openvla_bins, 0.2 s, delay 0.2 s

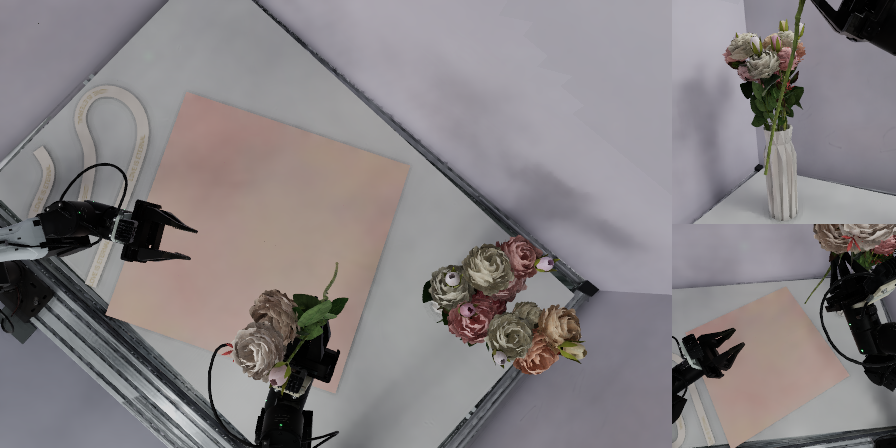R -24 115 847, 29 -85 -43, -94 -35 5, 12. L -244 32 1011, 95 24 -22, -25 97 -2, 40. Camera 1350, 0 -8 -100

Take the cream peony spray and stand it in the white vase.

131 130 123 131 133 139 0 128 128 128 128 129 128 108
